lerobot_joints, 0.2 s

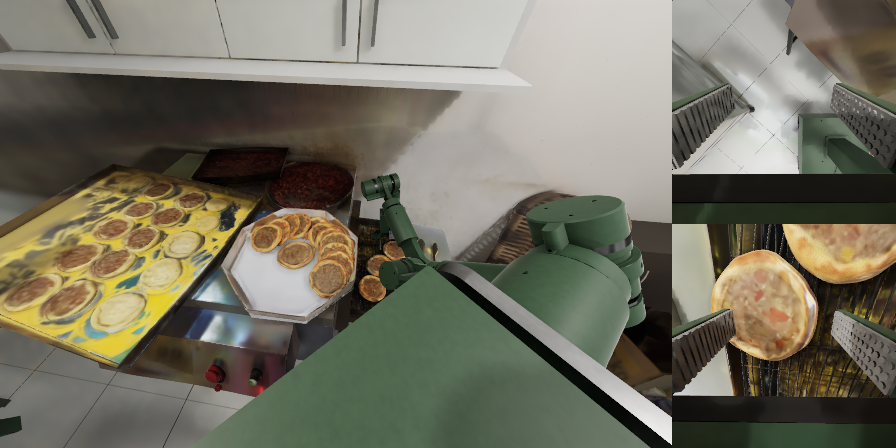R joints 139 -95 115 62 -31 -109 18, 458 -596 21, -9 -11 -99, 65 75 -14, 85. L joints -119 -82 109 -140 -22 147 -36, 446 430 268, 30 -2 -95, -1 -100 2, 85. Torso joints 337. Base. Head -36 45. Camera 99 -35 792, 57 -42 -71, -59 -81 0
{"right_j1.pos": 138.8, "right_j2.pos": -95.2, "right_j3.pos": 114.9, "right_j4.pos": 62.4, "right_j5.pos": -30.9, "right_j6.pos": -108.8, "right_j7.pos": 18.3, "right_grip.pos": 100, "left_j1.pos": -119.0, "left_j2.pos": -82.5, "left_j3.pos": 109.3, "left_j4.pos": -140.5, "left_j5.pos": -22.0, "left_j6.pos": 146.7, "left_j7.pos": -36.5, "left_grip.pos": 100, "t1.pos": 336.8, "forward.pos": 0.0, "left.pos": 0.0, "turn_left.pos": 0.0, "pan.pos": -35.9, "tilt.pos": 44.9}

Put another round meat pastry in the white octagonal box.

{"right_j1.pos": 138.1, "right_j2.pos": -94.8, "right_j3.pos": 115.5, "right_j4.pos": 62.7, "right_j5.pos": -30.3, "right_j6.pos": -108.0, "right_j7.pos": 17.8, "right_grip.pos": 100, "left_j1.pos": -119.0, "left_j2.pos": -82.5, "left_j3.pos": 109.3, "left_j4.pos": -140.5, "left_j5.pos": -22.0, "left_j6.pos": 146.7, "left_j7.pos": -36.5, "left_grip.pos": 100, "t1.pos": 336.8, "forward.pos": 0.0, "left.pos": 0.0, "turn_left.pos": 0.0, "pan.pos": -35.7, "tilt.pos": 44.9}
